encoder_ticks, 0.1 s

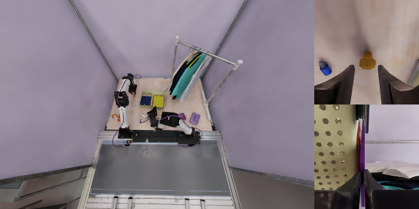R joints 75 134 52 87 68 -96, 266 39 90, 99 13 2, -2 1 100, 6. L joints -1 141 129 -68 0 4, 484 304 47, 17 0 -99, -8 -100 -1, 36. Camera -164 -15 962, 47 3 -88, 1 -100 -3
2903,3569,2638,3033,2818,957,6,2040,3651,3516,1269,2047,2095,36

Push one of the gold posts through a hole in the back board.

2903,3569,2638,3033,2818,957,0,2039,3636,3440,1327,2072,2209,36
